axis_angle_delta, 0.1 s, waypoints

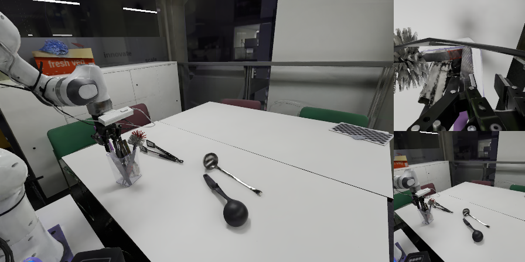R 348 174 211, 1 0 -100, -97 -23 -1, 30. Camera 105 -588 587, 65 64 -42, 68 -73 -6

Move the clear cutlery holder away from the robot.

position: 0.0 0.1 -0.9; rotation: 0.05 -0.18 0.98 5.9
